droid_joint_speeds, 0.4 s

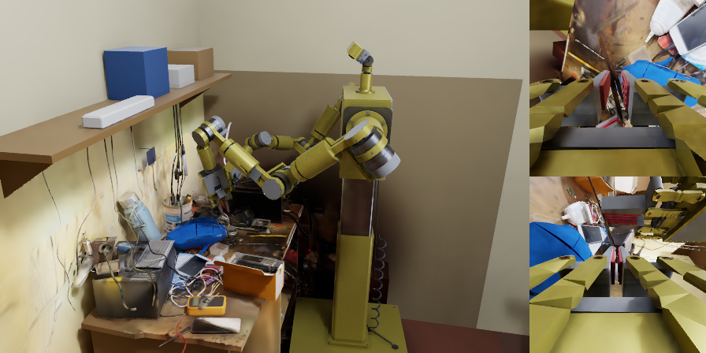R joints -59 95 -141 81 50 -42 60, 553 113 222, 26 89 -38, 10 37 92, 3. L joints -139 -107 103 -72 -26 119 -161, 511 168 197, -12 -38 -92, 79 52 -32, 15. Camera 126 1768 928, 13 -93 -34, -99 -14 0

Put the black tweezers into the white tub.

[0.03, 0.00, -0.01, -0.01, 0.01, -0.03, 0.00, 1.00, 0.00, 0.00, 0.00, 0.00, 0.00, 0.01, 0.00, 0.88]
